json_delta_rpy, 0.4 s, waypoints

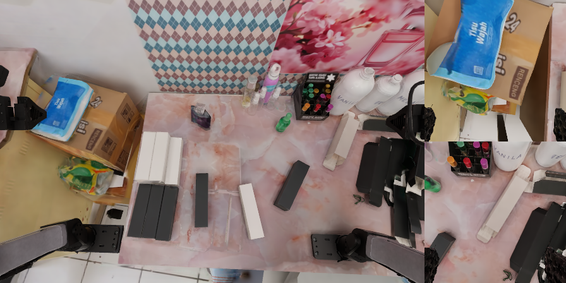R 280 -428 302, 46 4 -89, 4 -100 -2, 84. L 278 453 300, 46 1 -89, 3 -100 0, 94. Camera 59 -1 725, 36 2 -93, 3 -100 -1

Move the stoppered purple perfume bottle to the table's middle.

{"right": {"position": {"x": -30.7, "y": 164.3, "z": -30.4}, "rotation": {"roll": -0.4, "pitch": -3.9, "yaw": 19.0}, "grip": 0.88}}
